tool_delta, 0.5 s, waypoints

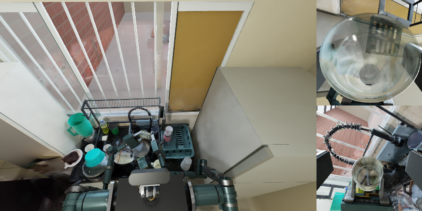R -20 1021 503, -26 19 95, 41 91 -6, 80. L -137 1076 567, 86 -30 42, -38 -92 11, 70. Camera 1544, 1 76 65, 100 -1 0

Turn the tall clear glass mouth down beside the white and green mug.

R492499507500500501500 L492501506500500500460
